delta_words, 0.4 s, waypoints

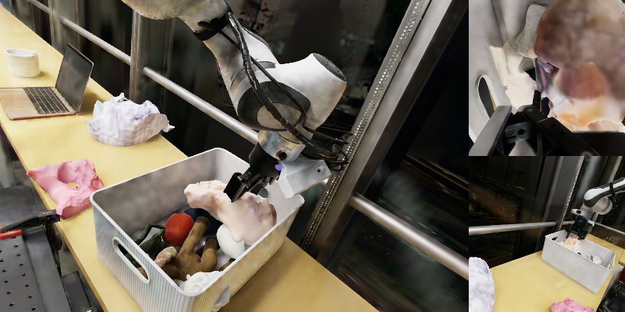R 106 391 520, -18 96 19, -72 0 -70, 75. Camera 538, 11 48 87, 98 -22 0

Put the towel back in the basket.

R left 51 up 110 away 13 tipnear 2 cw 9 tipright 2 open 1
